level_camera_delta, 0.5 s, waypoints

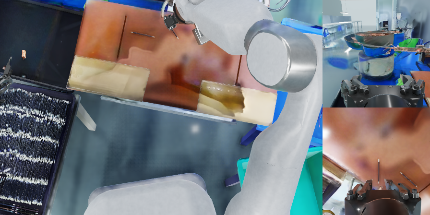R 35 1092 547, -17 94 29, -87 0 -50, 28. L -439 983 393, 11 27 96, 99 1 -11, 88. Camera 1136, 0 97 25, 100 0 0

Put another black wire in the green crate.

R506535484500500500489
